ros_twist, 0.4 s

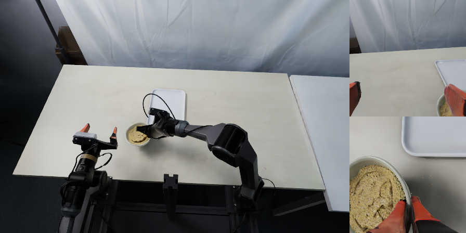R 240 110 79, 28 35 -89, 9 -94 -34, 6. L 184 295 199, 98 -1 -18, -3 -100 -9, 100. Camera -195 -21 931, 53 3 -85, 7 -100 1

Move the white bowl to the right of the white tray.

right_twist: {linear: {x: -0.001, y: 0.000, z: 0.000}, angular: {x: 0.00, y: 0.00, z: 0.00}}
right_gripper: {position: 0.000}
left_twist: {linear: {x: 0.000, y: 0.000, z: 0.000}, angular: {x: 0.00, y: 0.00, z: 0.00}}
left_gripper: {position: 0.100}
